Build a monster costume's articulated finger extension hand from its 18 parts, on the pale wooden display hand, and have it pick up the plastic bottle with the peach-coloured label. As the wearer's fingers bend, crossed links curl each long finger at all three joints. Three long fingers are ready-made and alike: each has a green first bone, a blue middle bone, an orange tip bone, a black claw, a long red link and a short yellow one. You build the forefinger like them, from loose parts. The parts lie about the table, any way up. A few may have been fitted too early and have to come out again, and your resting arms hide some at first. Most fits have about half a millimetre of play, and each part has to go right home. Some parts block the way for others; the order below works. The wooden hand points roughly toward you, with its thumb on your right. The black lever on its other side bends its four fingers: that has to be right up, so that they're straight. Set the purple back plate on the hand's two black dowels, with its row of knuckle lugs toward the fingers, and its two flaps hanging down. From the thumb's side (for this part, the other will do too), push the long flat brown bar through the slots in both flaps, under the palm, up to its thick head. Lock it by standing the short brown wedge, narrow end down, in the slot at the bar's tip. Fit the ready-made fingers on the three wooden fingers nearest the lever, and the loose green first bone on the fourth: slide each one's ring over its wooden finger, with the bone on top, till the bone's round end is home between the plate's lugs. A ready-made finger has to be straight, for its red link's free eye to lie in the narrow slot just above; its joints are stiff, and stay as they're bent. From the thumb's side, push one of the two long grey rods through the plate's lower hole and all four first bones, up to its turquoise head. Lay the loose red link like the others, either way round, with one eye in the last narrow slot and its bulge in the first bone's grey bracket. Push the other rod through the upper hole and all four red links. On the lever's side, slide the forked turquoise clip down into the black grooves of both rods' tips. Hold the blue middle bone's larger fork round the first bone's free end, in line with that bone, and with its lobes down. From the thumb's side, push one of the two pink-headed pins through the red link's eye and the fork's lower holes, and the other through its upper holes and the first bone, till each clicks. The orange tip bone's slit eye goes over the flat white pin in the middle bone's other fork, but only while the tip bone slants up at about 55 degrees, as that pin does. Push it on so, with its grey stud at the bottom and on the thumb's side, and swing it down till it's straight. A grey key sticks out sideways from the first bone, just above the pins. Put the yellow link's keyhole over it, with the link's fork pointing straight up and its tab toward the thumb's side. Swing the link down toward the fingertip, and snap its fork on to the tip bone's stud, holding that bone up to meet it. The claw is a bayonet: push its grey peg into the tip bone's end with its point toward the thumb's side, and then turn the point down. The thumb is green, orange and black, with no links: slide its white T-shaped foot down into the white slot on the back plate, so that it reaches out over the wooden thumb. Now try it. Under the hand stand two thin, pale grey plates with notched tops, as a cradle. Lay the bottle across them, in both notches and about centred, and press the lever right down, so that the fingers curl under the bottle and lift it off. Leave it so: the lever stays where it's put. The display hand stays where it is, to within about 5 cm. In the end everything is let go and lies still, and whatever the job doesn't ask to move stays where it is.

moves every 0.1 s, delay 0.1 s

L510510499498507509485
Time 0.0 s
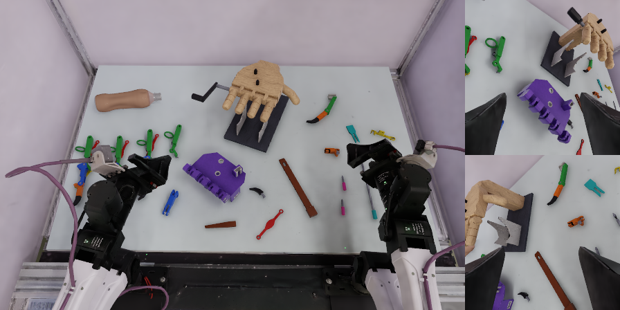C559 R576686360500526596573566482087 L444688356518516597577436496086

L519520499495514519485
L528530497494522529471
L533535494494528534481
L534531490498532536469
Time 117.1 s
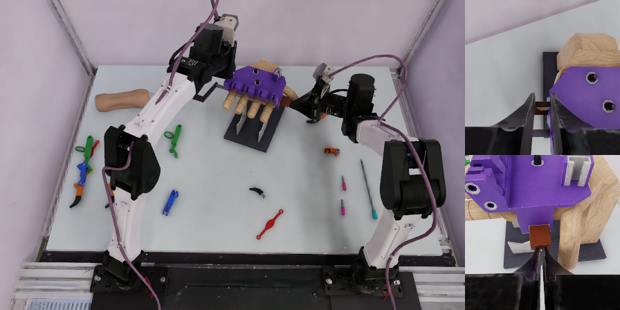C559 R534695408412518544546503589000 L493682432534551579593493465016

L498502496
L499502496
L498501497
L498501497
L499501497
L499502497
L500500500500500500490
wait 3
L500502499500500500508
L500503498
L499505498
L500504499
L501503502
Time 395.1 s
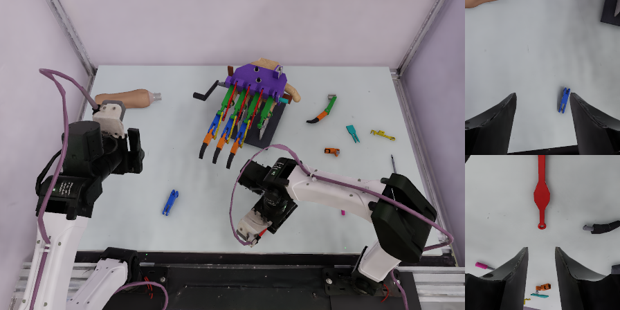C559 R525727335503600501428502569030 L432674356508555583600499491062

R493518502
R489514504503500504500
R488514504503500505500
R490511504503500504500
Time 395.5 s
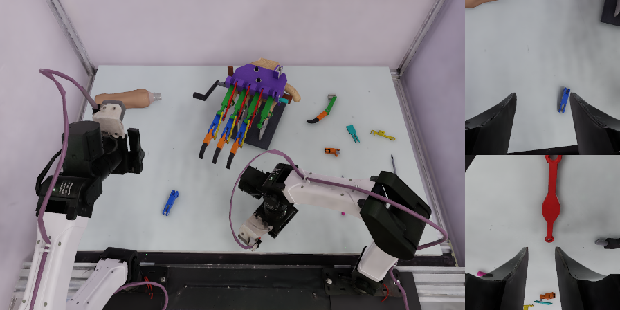C559 R526733334505600499428504570030 L432674356508555583600499491062

R490509505503499504500
R490507505503499504500
R490508504502499503500
R491507503502499503500
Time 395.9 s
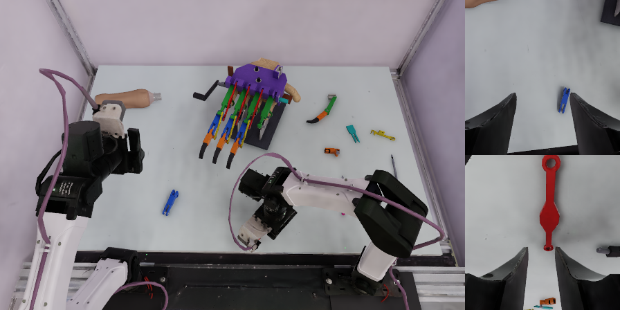C559 R526737334504600500429503570030 L432674356508555583600499491062

R491507503502499503500
R492507503502499503500
R491506503502499503500
R492504503502499503500
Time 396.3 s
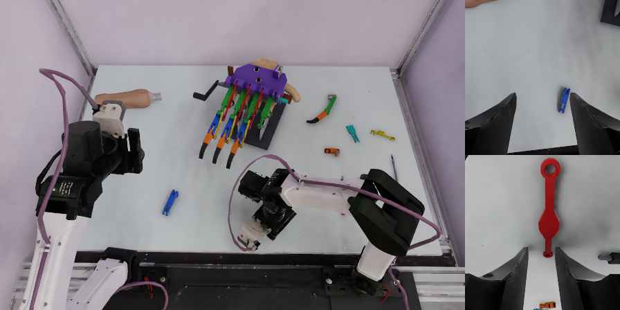C559 R526739334504600500429503570030 L432674356508555583600499491062

R492501503502499503500
R492500503502499503500
R492499503502499503500
R492499503502499503500
R492499503502499503500
R492499503502499503500
R492499503502499503500
R492499503502499503500
R492499503502499503500
R492499503502499503500
R492499503502499503500
R492499503502499503500
R493489502502499503500
R494479502502499502500
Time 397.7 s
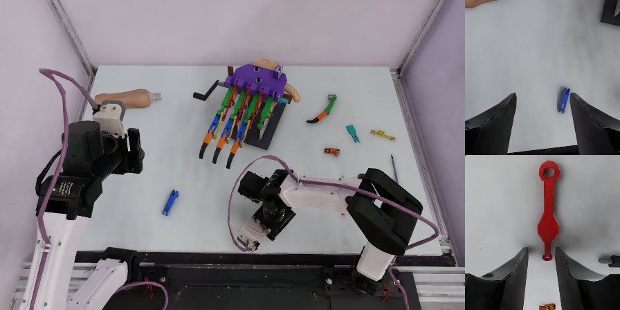C559 R525740335504600500429502570030 L432674356508555583600499491062

R496469500
R496459500
R495455501502499503500
R498457499
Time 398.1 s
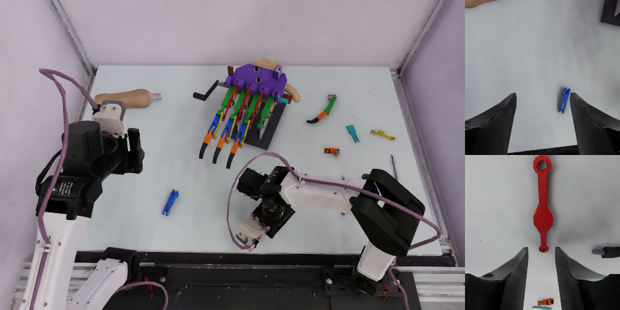C559 R524735335503600501429502570030 L432674356508555583600499491062

R500469498
R501479497
R501485497
R499487499
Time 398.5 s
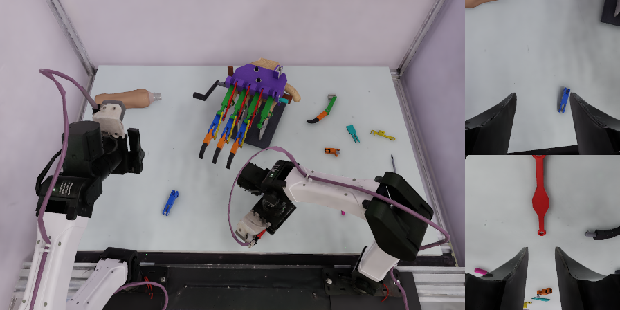C559 R524729335503600501429501570030 L432674356508555583600499491062

R497487500
R497487500
R496488500
R497490500
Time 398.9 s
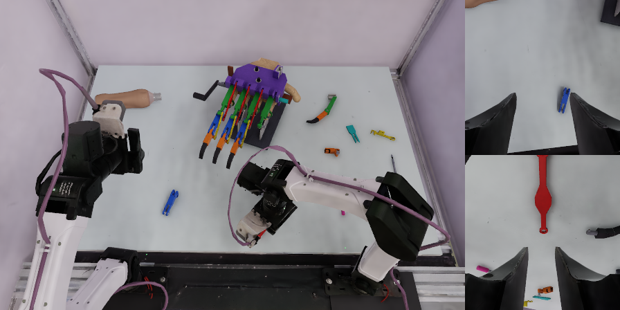C559 R524728335503600501429501570030 L432674356508555583600499491062

R498495500
hold
hold
hold
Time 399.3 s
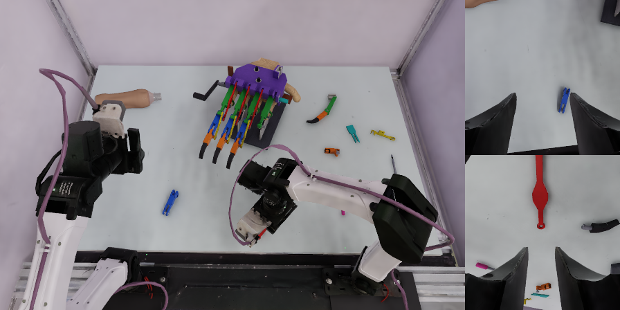C559 R524726335501600502428500570030 L432674355508555583600499491062

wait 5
R500512500
R500521500
R500523499
R502528498
R502527498
R501527498
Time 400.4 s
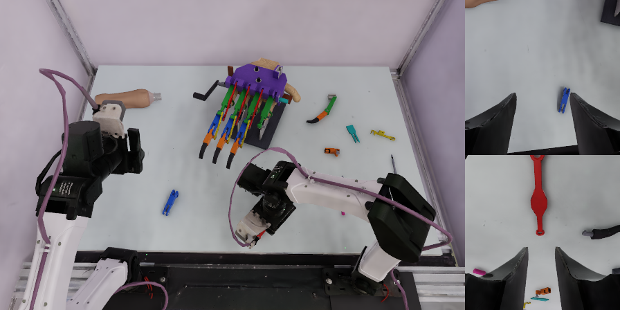C559 R523729335501600502428499570030 L432674356508555583600499491062

R501522498
R501520498
R502518498
R503519498
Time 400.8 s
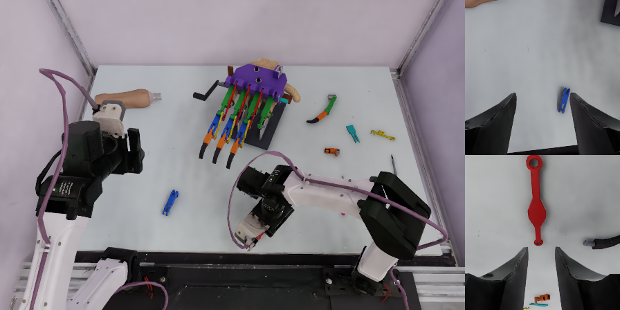C559 R523733336500600503428498569030 L432674356508555583600499491062

R504518497
R504519497
R505519497
R505517496498499498500
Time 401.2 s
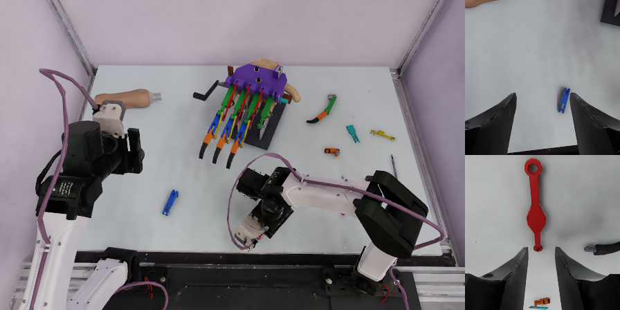C559 R523736336500600503428498569030 L432674356508555583600499491062

R505514496498500498500
R504511497
R505510497
R505510496
R505510496
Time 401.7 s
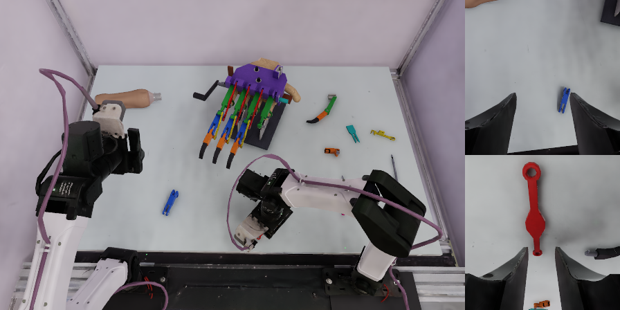C559 R522737336500600503428498569030 L432674356508555583600499491062

R505509496
R503506497
R501503499
hold
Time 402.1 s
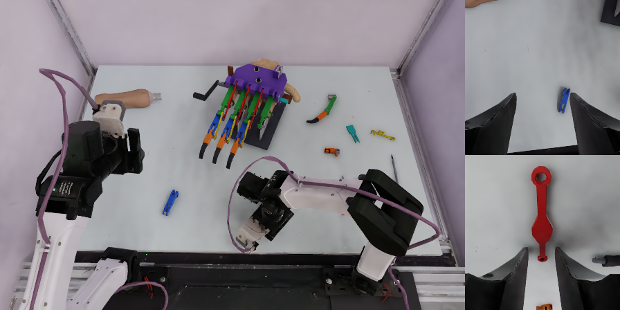C559 R524740335502600501428500569030 L432674355508555583600499491062

hold
R500502499
R501503499
R501503499
R501503499
R501503499
R501503498
R501503498
R501503498
R501502499
R501502499
R501502499499500499470
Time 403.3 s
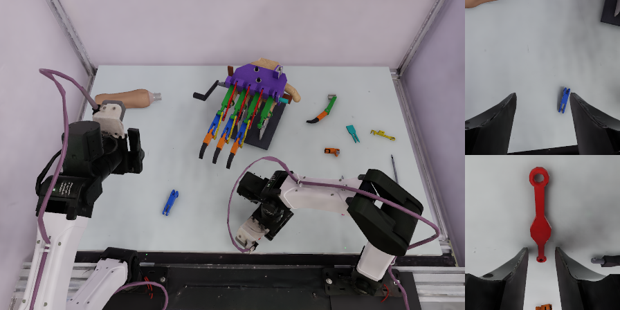C559 R524740335501600502428500569030 L432674355508555583600499491062

R501502498499500499470
R500502499500499500481
R501502499499500499494
R501502498499500499494
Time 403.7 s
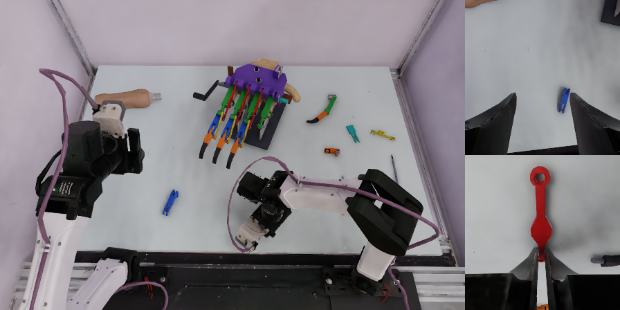C559 R524740335501600502428500569006 L432674355508555583600499491062

R502502498499500499494
R501502498
R501502498
R501502498
R501502498
R501502498
R501502498
R501502498
R501502498
R502491498
R502479498
R501471498
R501463498
R496465502
R495470503502500503494
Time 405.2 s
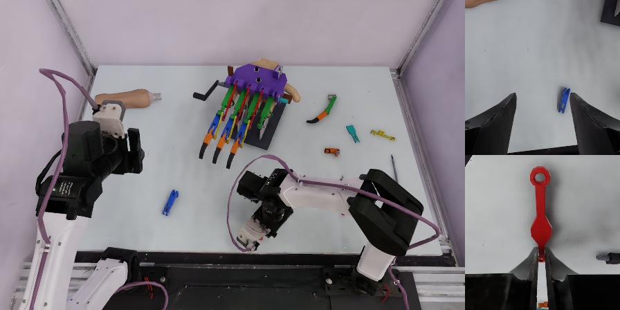C559 R525737334505600500428504569006 L432674355508555583600499491062

R496477502502500503494
R497481502502500502494
R496481503502500503494
R495483503502499503494
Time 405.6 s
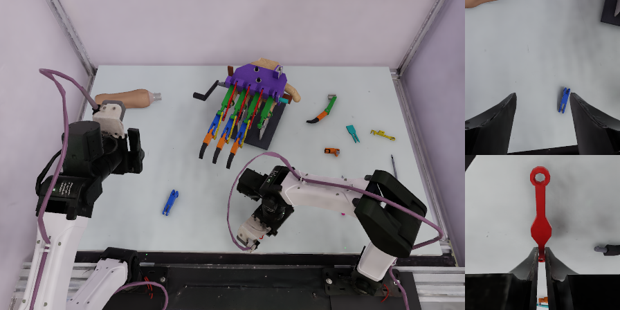C559 R525734334505600499428504569006 L432674355508555583600499491062

R496488503502499503494
R499496501
hold
R500502500
